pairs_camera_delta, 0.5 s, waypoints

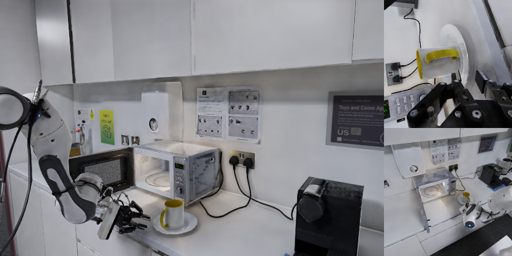R -186 383 1000, 86 39 34, -40 91 -2, 32. Camera 551, -1 -99 -13

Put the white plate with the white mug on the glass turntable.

position x=+48 y=+13 z=+21 rotation rx=-0.3 ry=-0.1 rz=+1.5 grip=-1
